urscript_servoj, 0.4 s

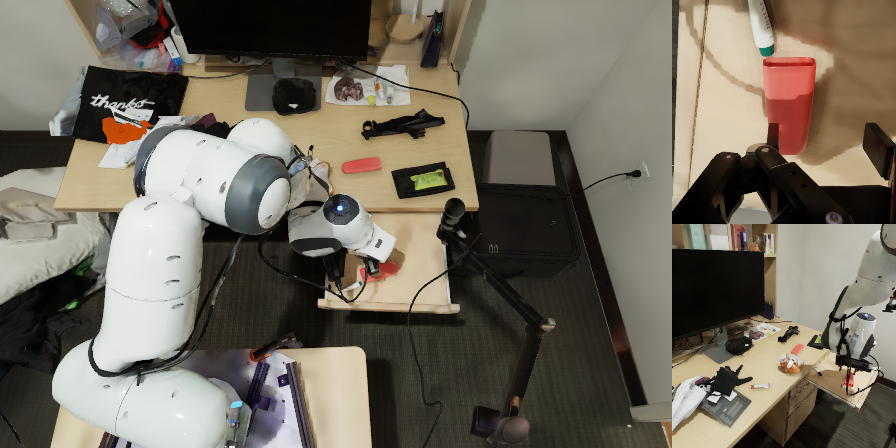R joints -22 44 -11 -127 57 185 -8, 372 -387 -5, 7 -26 -96, 98 22 1, 64. Camera -67 -272 1080, 45 -2 -89, -4 -100 0
servoj([-0.3841, 0.7688, -0.1874, -2.2226, 1.0026, 3.2226, -0.1376])
rq_move(68)

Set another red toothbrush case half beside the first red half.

servoj([-0.4656, 0.7542, -0.1307, -2.2561, 1.0080, 3.2856, -0.1758])
